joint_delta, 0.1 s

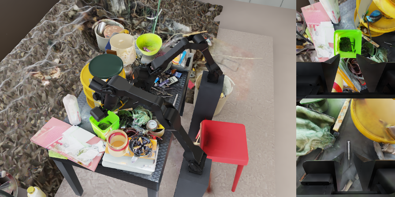R joints 36 120 82 -25 -6 -10, 388 -7 24, 31 35 -88, 74 -67 0, 21. L joints -8 122 129 -79 0 18, 463 246 191, 28 -4 -96, -43 -90 -9, 43. Camera 79 850 1157, 18 -60 -78, -96 -29 0

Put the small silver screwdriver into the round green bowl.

R501509505505502503499 L501500504495504500501
